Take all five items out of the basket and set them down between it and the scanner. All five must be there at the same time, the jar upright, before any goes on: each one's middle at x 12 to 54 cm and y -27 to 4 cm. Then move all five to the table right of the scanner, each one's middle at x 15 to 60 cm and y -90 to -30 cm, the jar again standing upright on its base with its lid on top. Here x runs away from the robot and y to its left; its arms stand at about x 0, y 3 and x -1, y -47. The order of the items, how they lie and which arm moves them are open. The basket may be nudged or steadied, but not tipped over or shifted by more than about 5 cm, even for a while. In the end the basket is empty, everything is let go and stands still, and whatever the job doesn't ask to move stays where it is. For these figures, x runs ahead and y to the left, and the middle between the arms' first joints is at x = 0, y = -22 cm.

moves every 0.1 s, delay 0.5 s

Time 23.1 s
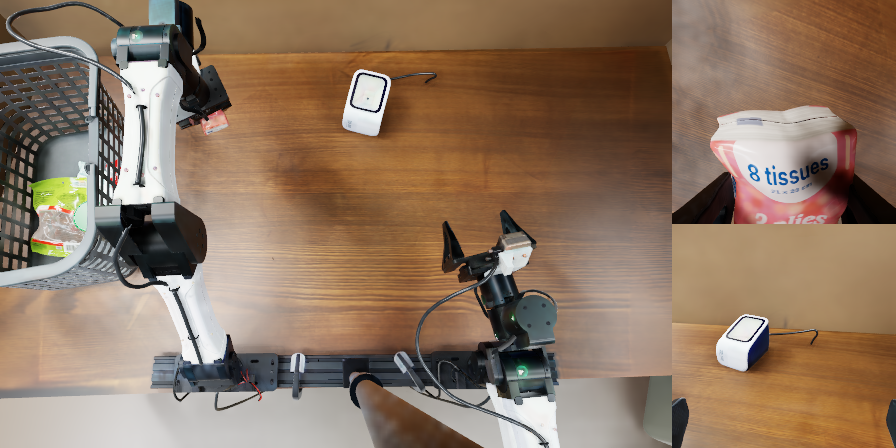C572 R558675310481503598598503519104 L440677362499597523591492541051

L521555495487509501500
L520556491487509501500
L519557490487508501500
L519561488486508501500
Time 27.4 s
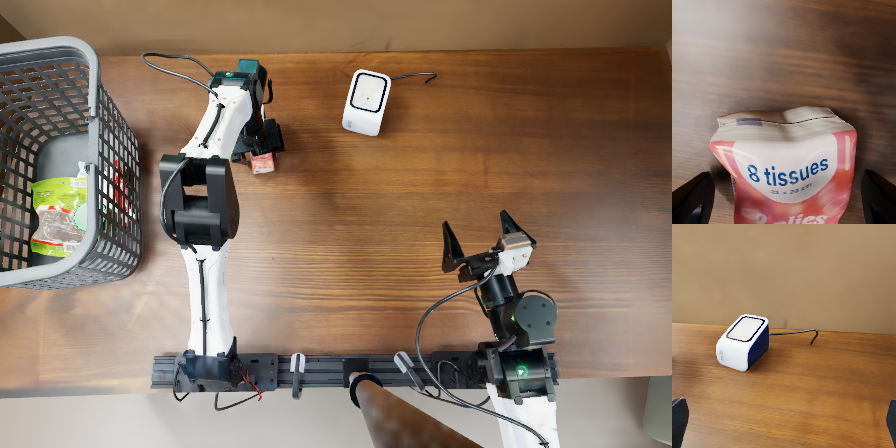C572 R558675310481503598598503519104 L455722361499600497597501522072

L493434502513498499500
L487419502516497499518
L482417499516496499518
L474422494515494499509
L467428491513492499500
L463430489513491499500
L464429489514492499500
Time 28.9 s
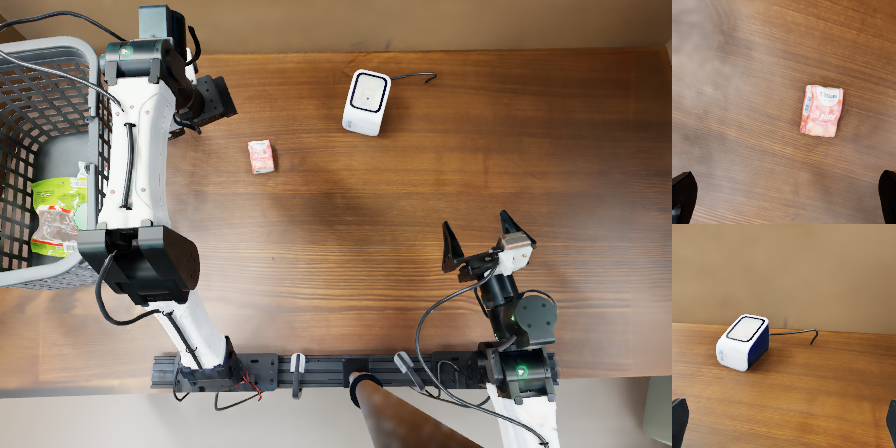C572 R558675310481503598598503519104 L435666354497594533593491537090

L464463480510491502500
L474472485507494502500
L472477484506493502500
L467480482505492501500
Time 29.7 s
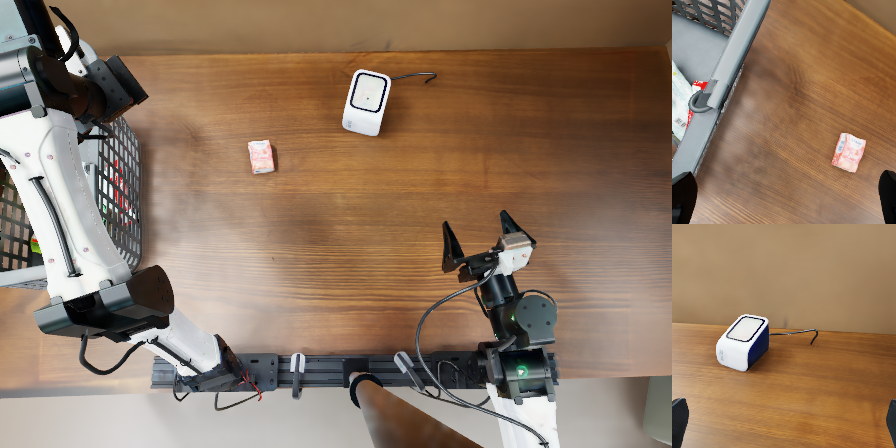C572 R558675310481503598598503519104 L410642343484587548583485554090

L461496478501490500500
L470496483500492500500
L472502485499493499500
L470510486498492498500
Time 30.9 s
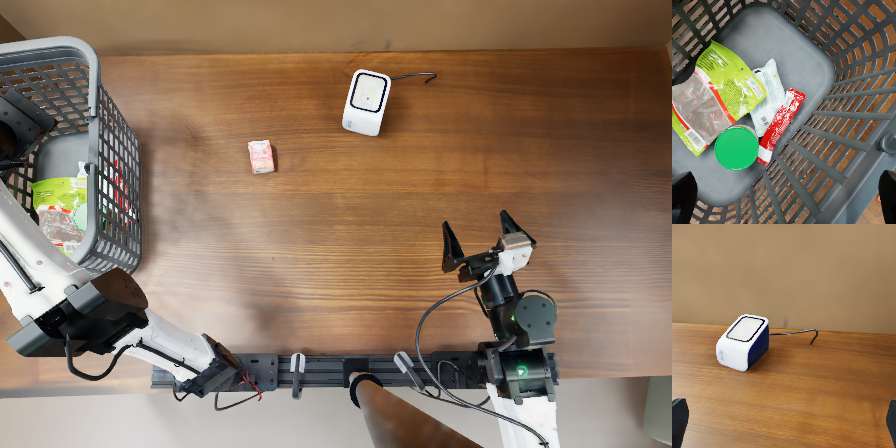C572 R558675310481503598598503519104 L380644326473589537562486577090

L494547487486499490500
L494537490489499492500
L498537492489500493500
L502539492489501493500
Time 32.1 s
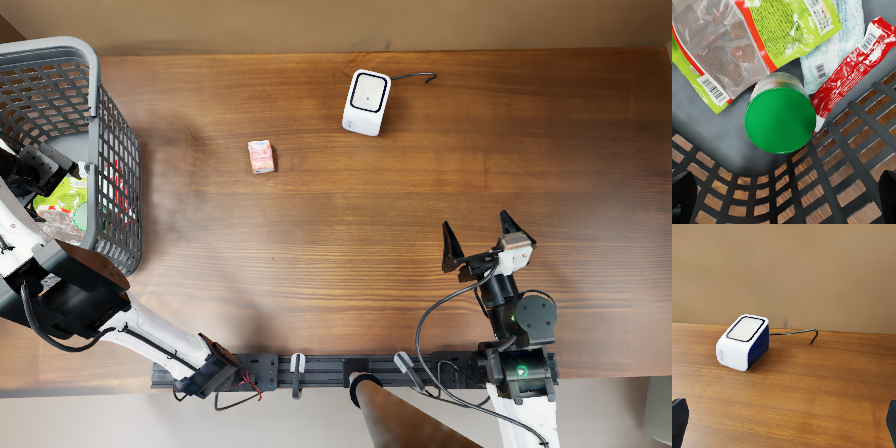C572 R558675310481503598598503519104 L376676317496600507556497583090

L497517499496501499500
L497517499496501499500
L498518499496501499500
L498517499496500499500
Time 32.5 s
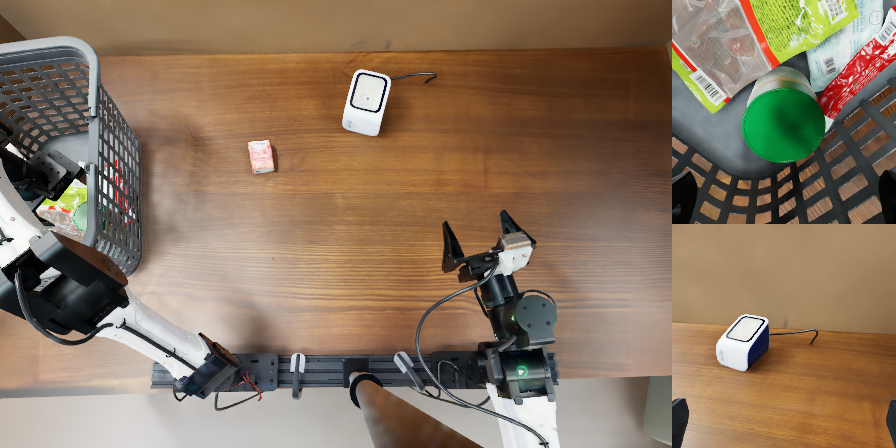C572 R558675310481503598598503519104 L377682317499600503556498583090

L498514499497500499500
L498511499
L498509500
L498508500
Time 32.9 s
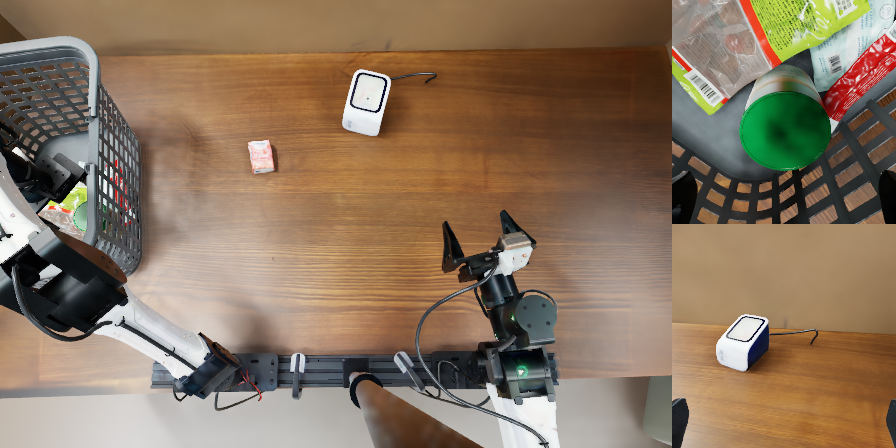C572 R558675310481503598598503519104 L377685317500600501556499583090

L498508500
L498508500
L498507499
L499505499
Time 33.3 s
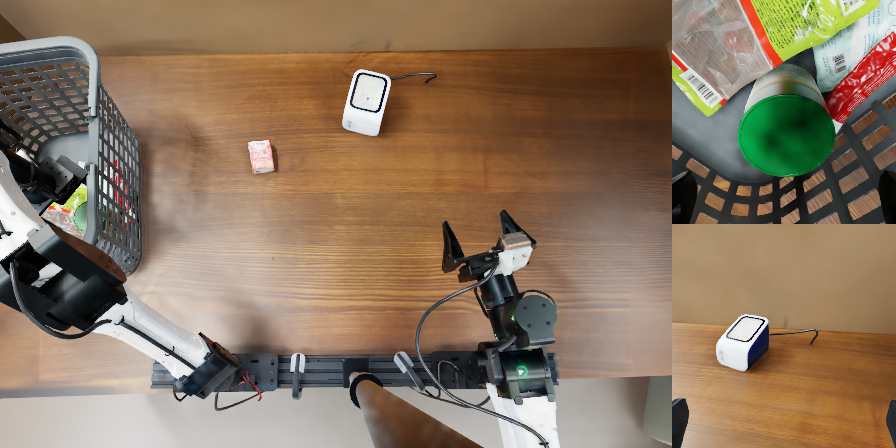C572 R558675310481503598598503519104 L377686317501600500556500583090

L499502500
hold
hold
hold
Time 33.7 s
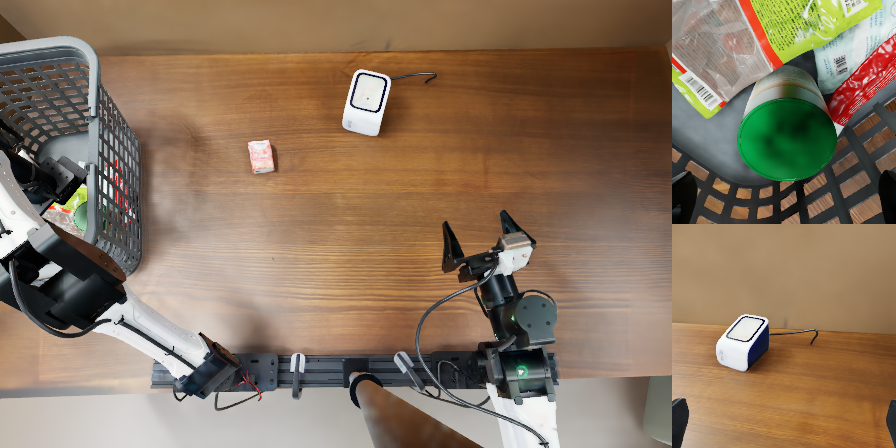C572 R558675310481503598598503519104 L376688317502600499556500583090

L501506501
L503511501
L505516499
L505515499
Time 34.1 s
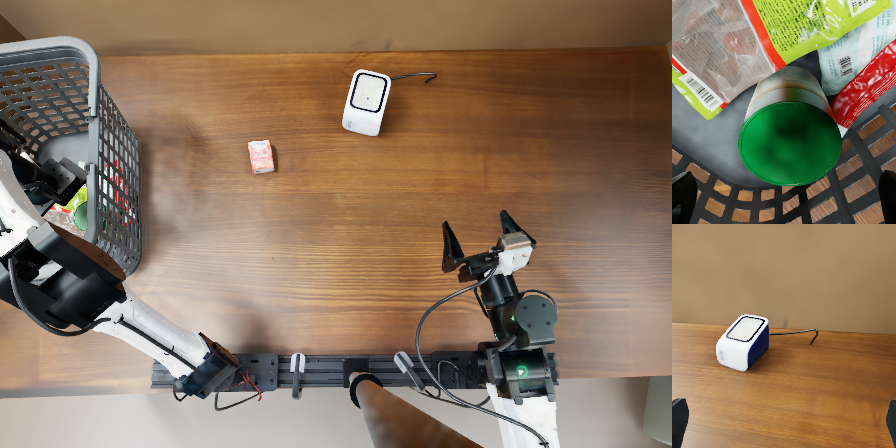C572 R558675310481503598598503519104 L376688317501600498556501583090

L504518500
L503521500
L503519499
L503515498
L502509499
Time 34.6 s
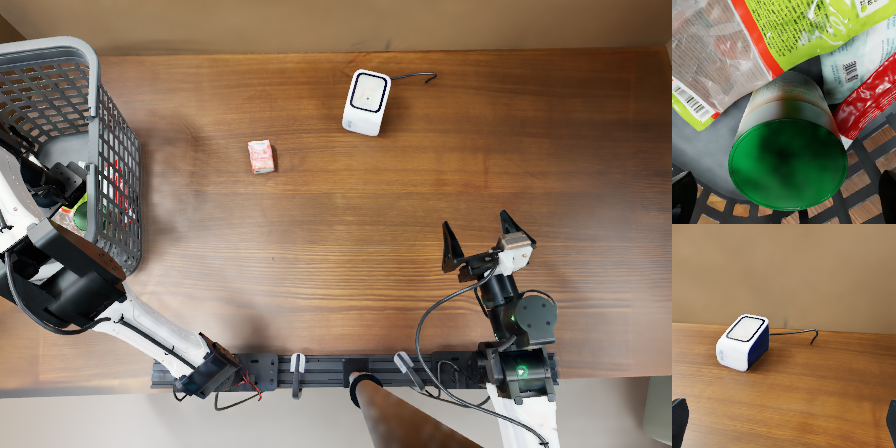C572 R558675310481503598598503519104 L377695317502600497557501582090

L502506499
L500501500501500500495
L500498500501500500495
L500497500501500500491
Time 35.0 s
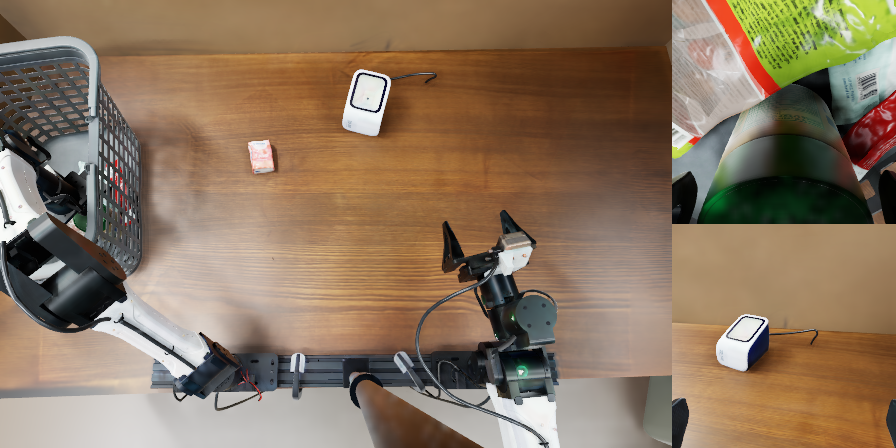C572 R558675310481503598598503519104 L377704317502600497557501582090

L500497500501500500491
L500497500501500500491
L500497500501500500491
L500491500502500502491
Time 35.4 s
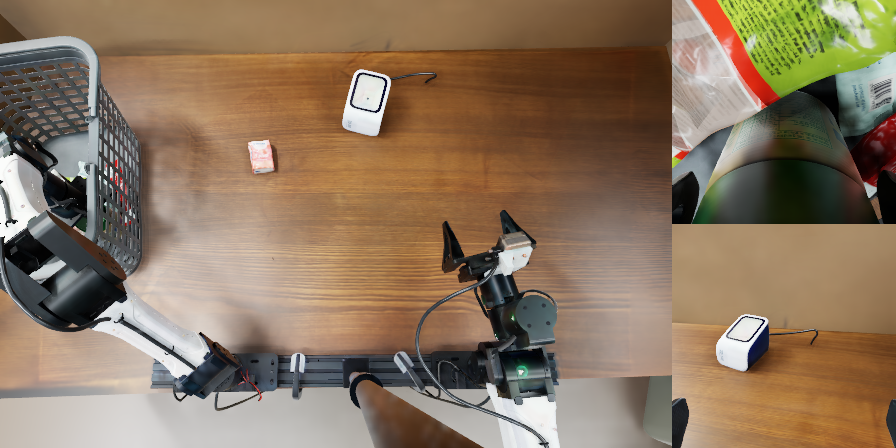C572 R558675310481503598598503519104 L377707317502600497557501582086

L500485501504500503491
L500472501506500505491
L499459501509500507491
L498449503511500510495
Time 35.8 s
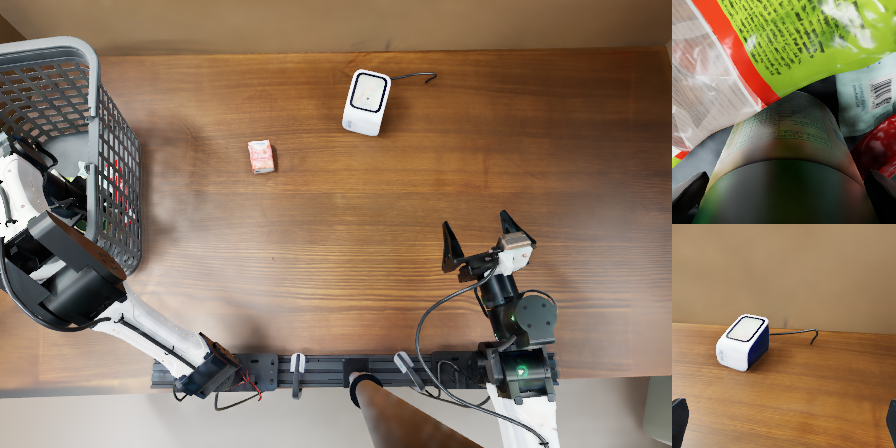C572 R558675310481503598598503519104 L377707317502600497557501582072

L498446503512500510495
L499460502509500507495
L500475501506500504506
L501485500503500503500
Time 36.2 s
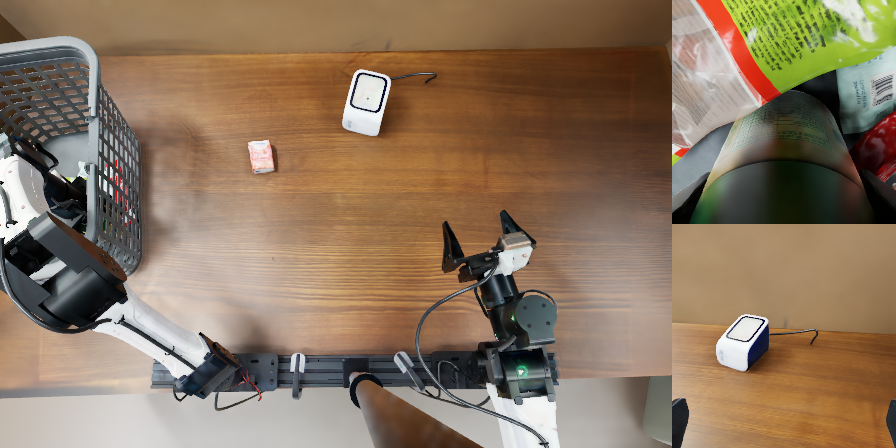C572 R558675310481503598598503519104 L378705316501600499557501582067

L501487500503500502500
L501486500503500502500
L501486501503500502500
L500487501503500502500
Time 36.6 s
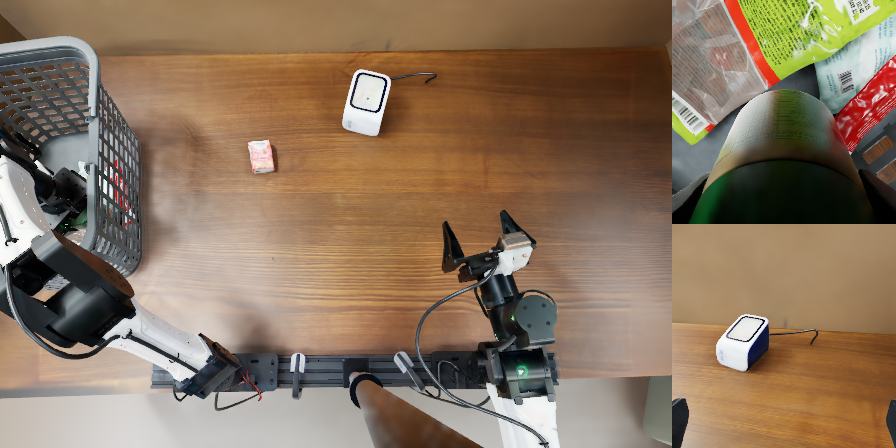C572 R558675310481503598598503519104 L377694317493600507557498582067

L501490501
L501494501
L501498500
L500499500
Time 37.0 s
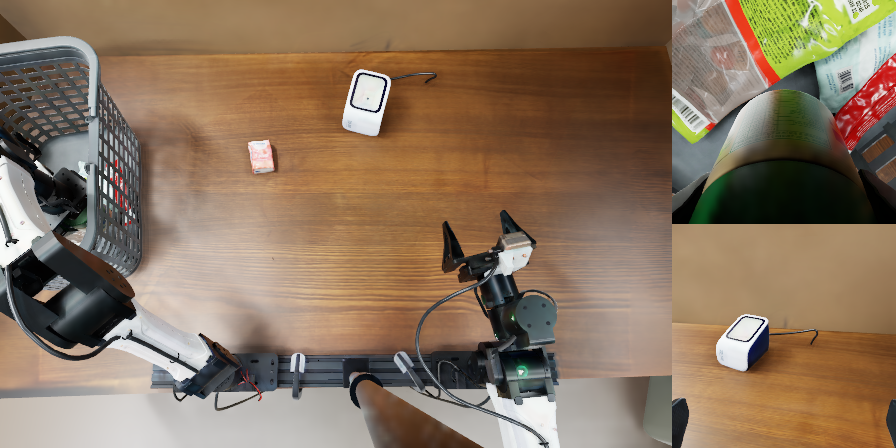C572 R558675310481503598598503519104 L377694317493599507557498582067

hold
L500486499503500503500
L500472499506500506500
L496452497511499509500
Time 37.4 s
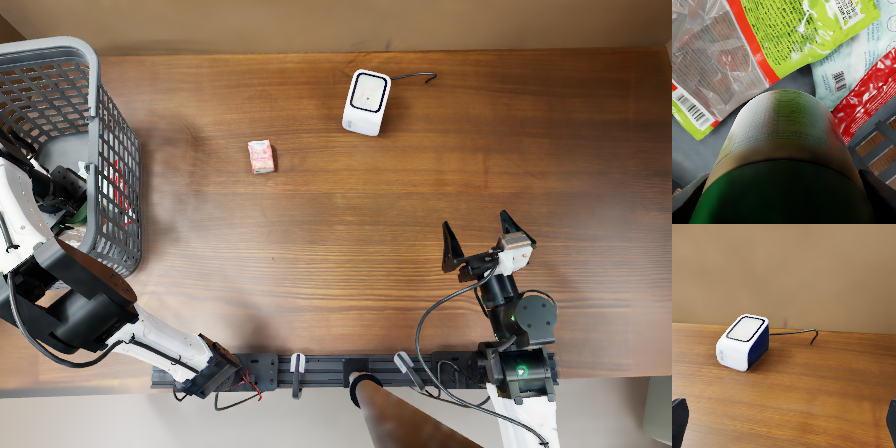C572 R558675310481503598598503519104 L377691317491599509557498582067

L492441495515499511500
L482437493517499512500
L471436492518498512500
L468434491518499513500
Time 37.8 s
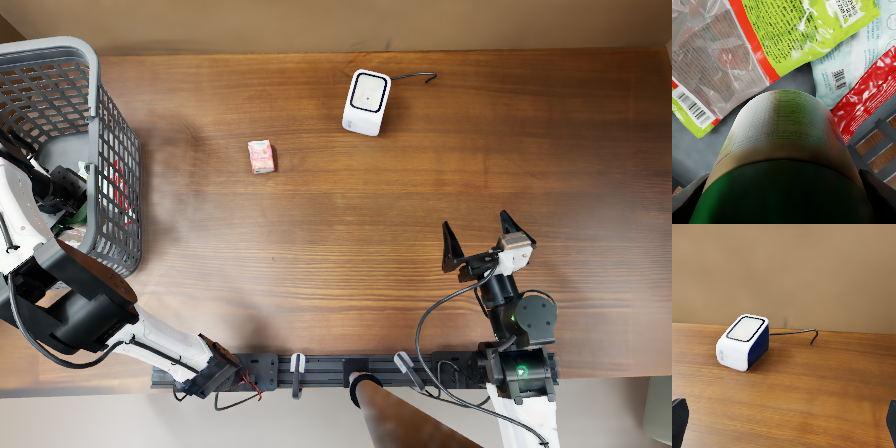C572 R558675310481503598598503519104 L377688317489599511557497582067

L473433491518502513500
L492432494516507514500
L507430496515511514500
L528436501512515514500
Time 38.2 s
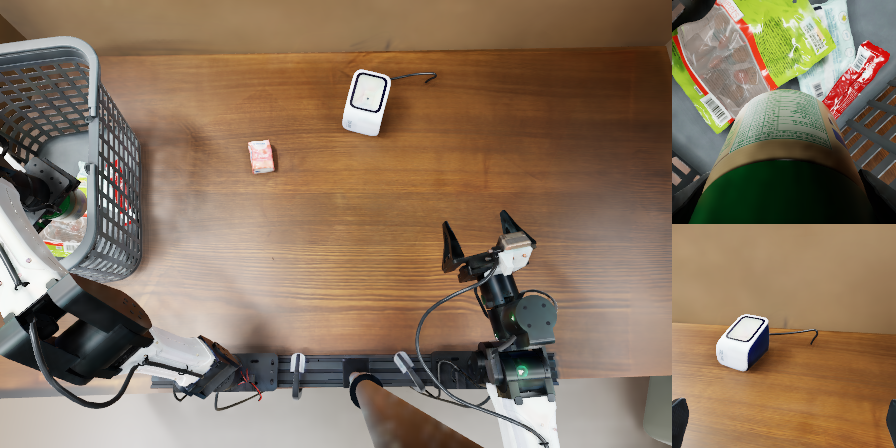C572 R558675310481503598598503519104 L374669314477594527556491582067

L540442504510516513500
L544458504507516510500
L543470508505515508500
L539478507504514506500
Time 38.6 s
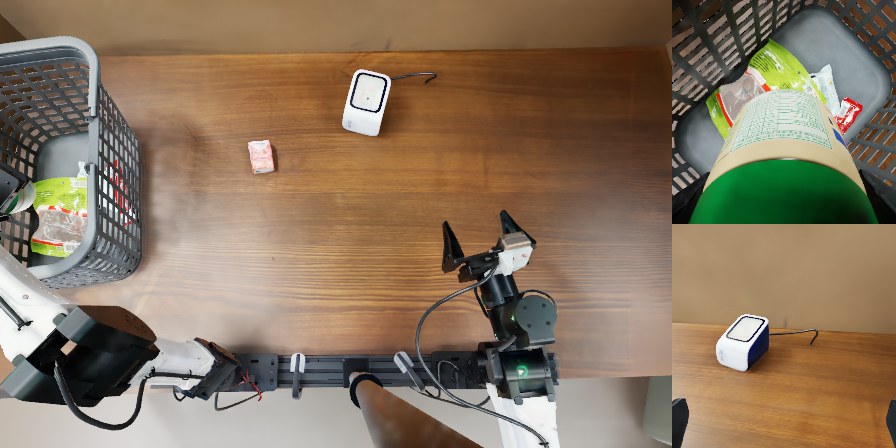C572 R558675310481503598598503519104 L370649311465584542560486579067

L525490506501510503500
L526496503500509502500
L531500503499510502500
L539499501499512502500
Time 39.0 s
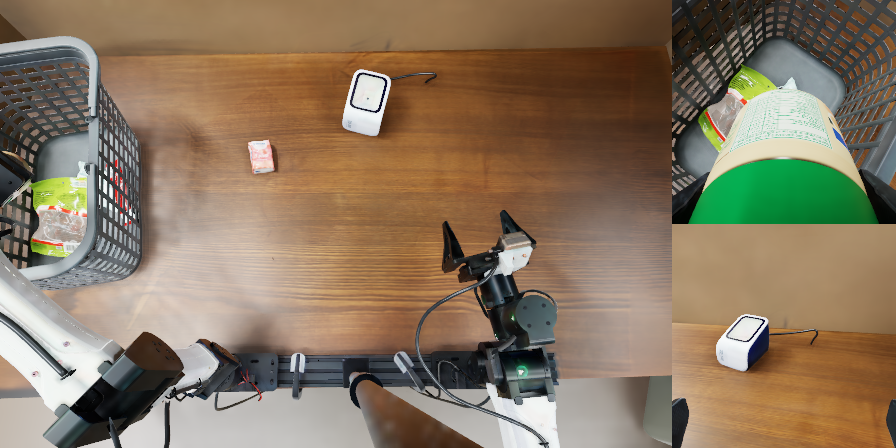C572 R558675310481503598598503519104 L384632310462575555572487568067

L526500500499509502500
L525504499498508502500
L529511499496509500500
L536514498495511500500
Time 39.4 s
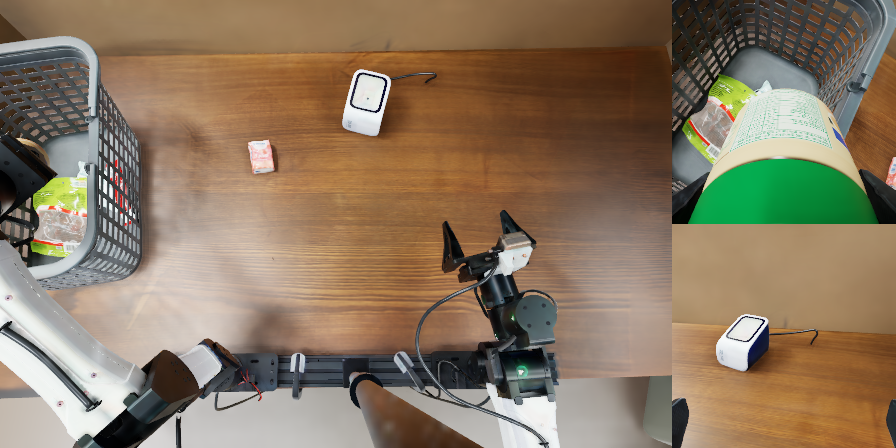C572 R558675310481503598598503519104 L395628311466572560580488559067

L523510499497508501500
L522514497496507500500
L524521497493508499500
L531527496491510498500
